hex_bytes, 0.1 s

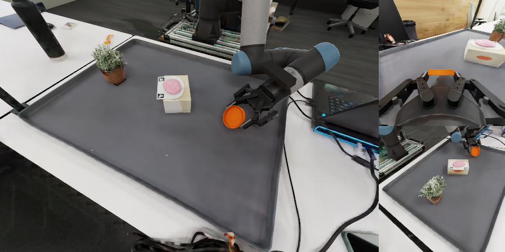R 159 364 309, -78 51 -35, -41 0 91, 68. Camera 408, 2 80 59, 100 -3 0

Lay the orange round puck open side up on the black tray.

7E880280E800800800696
